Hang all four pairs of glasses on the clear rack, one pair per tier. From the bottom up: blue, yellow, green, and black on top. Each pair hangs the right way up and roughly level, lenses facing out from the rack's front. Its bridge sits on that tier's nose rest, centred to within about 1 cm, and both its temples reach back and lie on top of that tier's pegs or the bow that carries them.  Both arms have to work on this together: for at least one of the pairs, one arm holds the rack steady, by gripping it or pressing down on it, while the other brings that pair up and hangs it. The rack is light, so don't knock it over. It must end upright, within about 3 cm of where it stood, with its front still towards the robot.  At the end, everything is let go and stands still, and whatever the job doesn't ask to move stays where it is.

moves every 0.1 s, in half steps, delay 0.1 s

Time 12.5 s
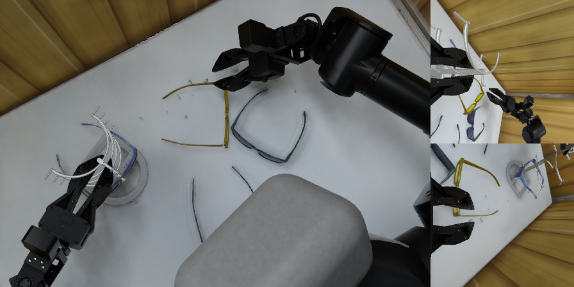C579 R499763336429571495492500600025e607699285 L449732286540526588590506457012e465706153

R484542493
R487538494
R492534499
R495532498
R496520498500500500475
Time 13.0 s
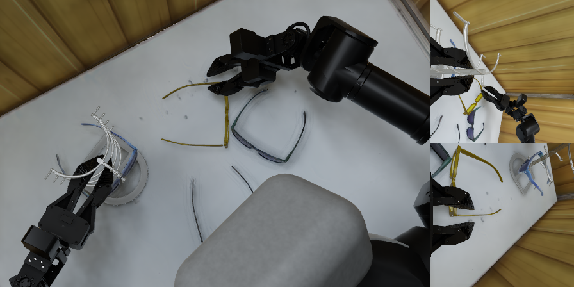C579 R496772335430571495493500600025e603701284 L449732286540526588590506457012e465706153

R501508498500500500474
R500502500500500500482
hold
hold
hold
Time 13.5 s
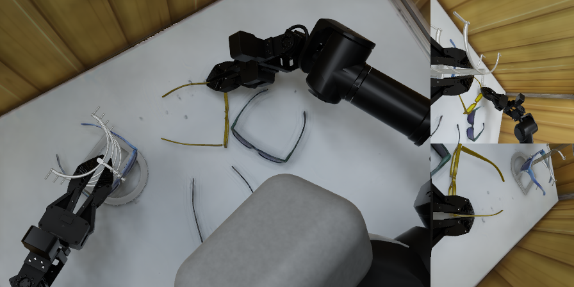C579 R496773335430571495493500600002e603701285 L449732286540526588590506457012e465706153

R494484499
R489468500
R474434495
R468412494
R456402465500492504498
R455410438498488504498
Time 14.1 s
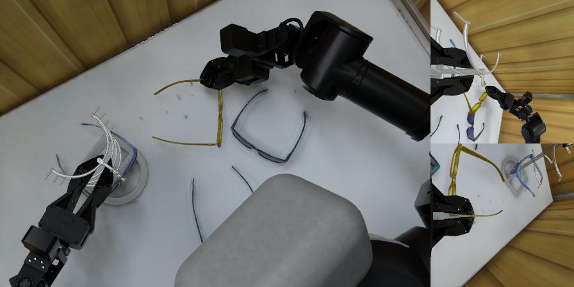C579 R490759332430572494493501600002e602701286 L449732286540526588590506457012e465706153

R455424410497484503498
R454434396497480503498
R455444399496482505498e477514492
R461448410497484503498e473516492
R473462433497490503498
